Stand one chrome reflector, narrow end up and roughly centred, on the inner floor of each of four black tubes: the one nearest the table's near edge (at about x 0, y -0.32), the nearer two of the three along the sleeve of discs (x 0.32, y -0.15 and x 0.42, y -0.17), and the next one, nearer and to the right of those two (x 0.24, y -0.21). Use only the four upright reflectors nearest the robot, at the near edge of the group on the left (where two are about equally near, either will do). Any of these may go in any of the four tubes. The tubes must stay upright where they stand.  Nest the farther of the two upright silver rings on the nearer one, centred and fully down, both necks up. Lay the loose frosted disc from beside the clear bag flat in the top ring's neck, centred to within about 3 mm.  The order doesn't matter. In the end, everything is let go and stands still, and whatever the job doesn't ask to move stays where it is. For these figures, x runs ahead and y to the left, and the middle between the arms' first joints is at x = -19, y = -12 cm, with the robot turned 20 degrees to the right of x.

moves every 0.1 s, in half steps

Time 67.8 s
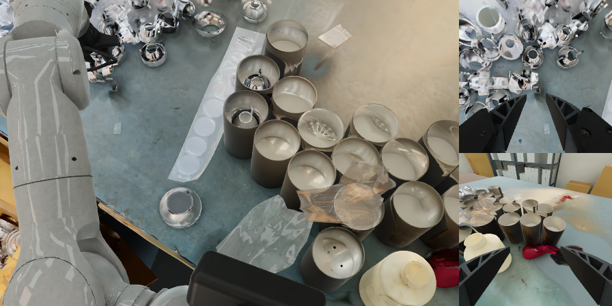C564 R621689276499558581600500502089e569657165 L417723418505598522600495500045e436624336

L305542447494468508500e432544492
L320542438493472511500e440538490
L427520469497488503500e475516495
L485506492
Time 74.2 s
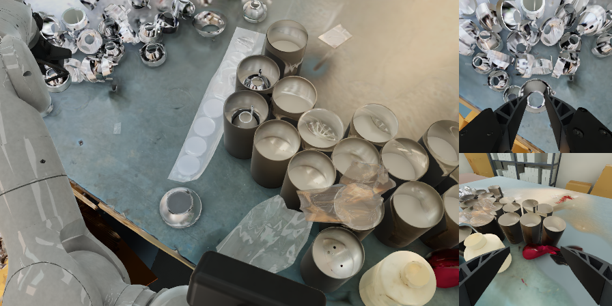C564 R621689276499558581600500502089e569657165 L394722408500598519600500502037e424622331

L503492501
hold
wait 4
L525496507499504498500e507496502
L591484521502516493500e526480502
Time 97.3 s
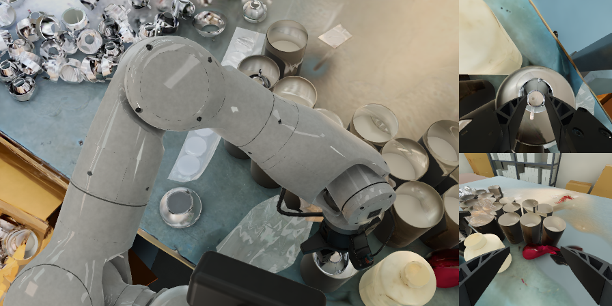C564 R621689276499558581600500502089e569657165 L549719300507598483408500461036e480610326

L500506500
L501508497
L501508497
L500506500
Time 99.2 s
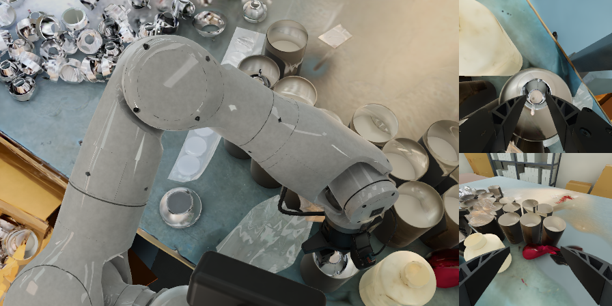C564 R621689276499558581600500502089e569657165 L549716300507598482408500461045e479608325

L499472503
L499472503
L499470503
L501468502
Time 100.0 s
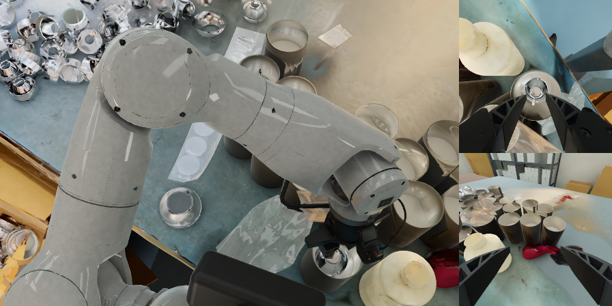C564 R621689276499558581600500502089e569657165 L549707300507598482408500461045e476604323

hold
hold
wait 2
L500488500500500500540
L500476500500500500540
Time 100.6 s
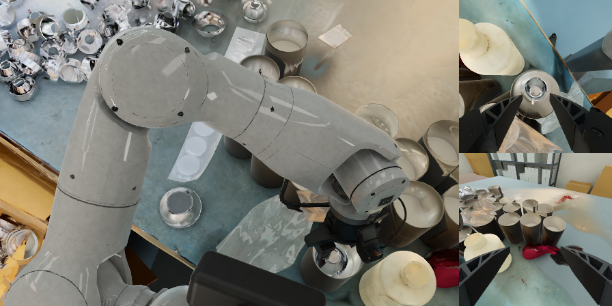C564 R621689276499558581600500502089e569657165 L549706300507598482408500461068e476603323

L502468499500500500531
L503468501500500500512
L503468503
L503468503
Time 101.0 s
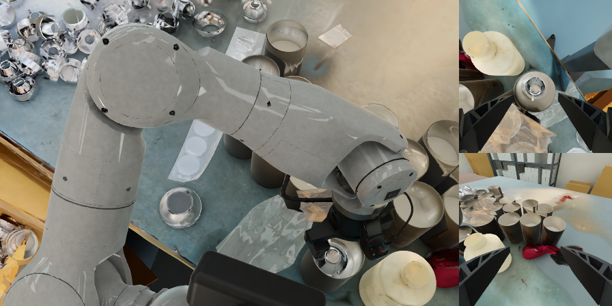C564 R621689276499558581600500502089e569657165 L549700300507598482408499461089e474600322

L503468501
L504468501
L504480501
L503492501
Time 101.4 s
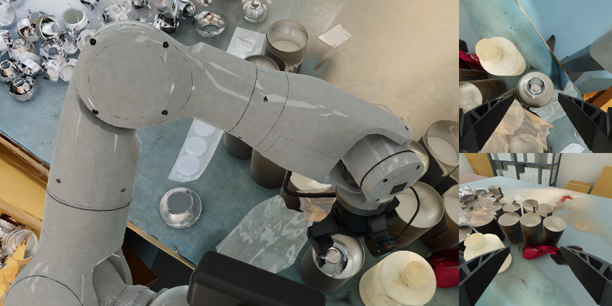C564 R621689276499558581600500502089e569657165 L549695300507598482408500461089e473598321

hold
hold
hold
hold
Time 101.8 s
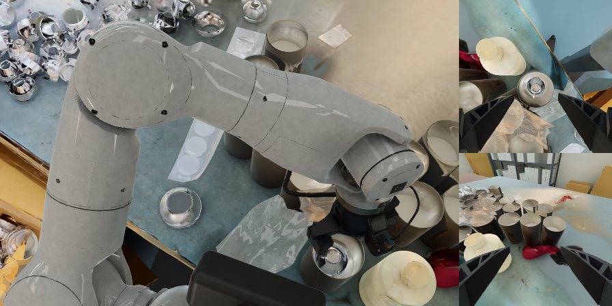C564 R621689276499558581600500502089e569657165 L549695300507598482408500461089e472598321

hold
hold
hold
hold
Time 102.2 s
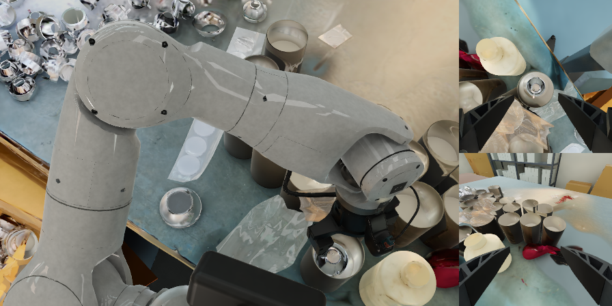C564 R621689276499558581600500502089e569657165 L549695300507598482408500461089e472598321

hold
hold
hold
hold
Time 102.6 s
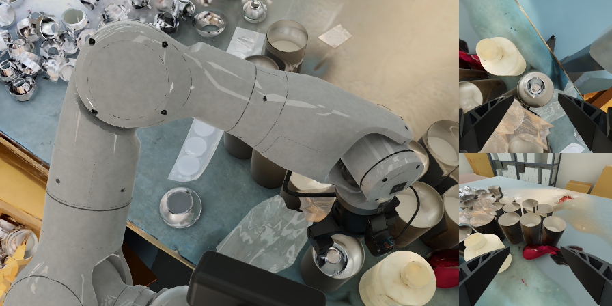C564 R621689276499558581600500502089e569657165 L549695300507598482408500461089e472598321

done
